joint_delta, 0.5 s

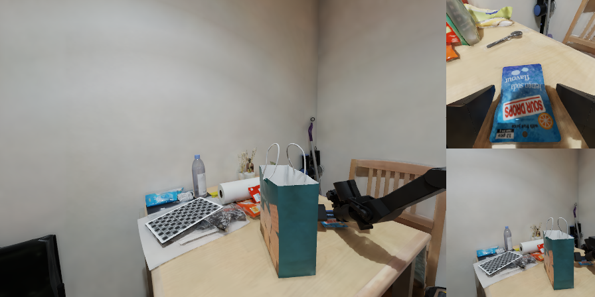R joints -26 135 86 17 16 10, 528 -310 39, 61 -60 -51, -70 -71 -1, 86. Camera 257 411 434, 81 -57 -15, -58 -81 -6

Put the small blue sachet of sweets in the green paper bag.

R500532499535492495500
